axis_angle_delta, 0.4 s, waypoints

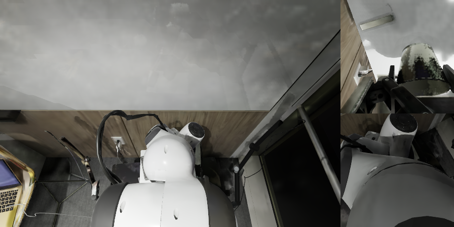R 299 7 130, -1 30 -95, -100 7 4, 70. Camera -2 6 1054, 54 -1 -84, -2 -100 0

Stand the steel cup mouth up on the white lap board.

position: -0.2 0.3 -2.2; rotation: 1.00 0.00 -0.02 19.5; gripper: 2.9
